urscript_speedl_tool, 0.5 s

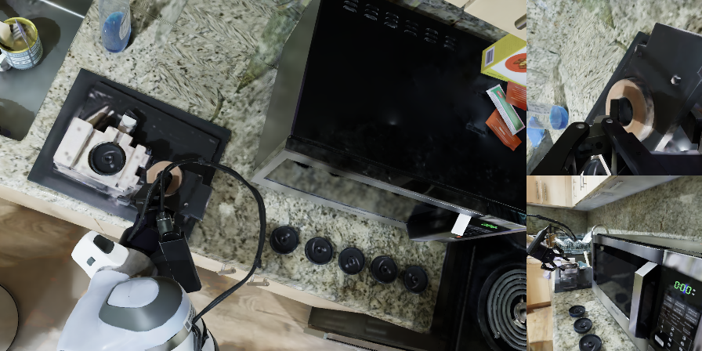R 41 886 162, 33 53 78, 32 72 -62, 57. Camera 1006, 24 95 22, 97 -24 0

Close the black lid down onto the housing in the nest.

speedl(in_tool([-0.057, -0.114, -0.057, -0.01, -0.03, -1.46]), a=5)
rq_move(89)
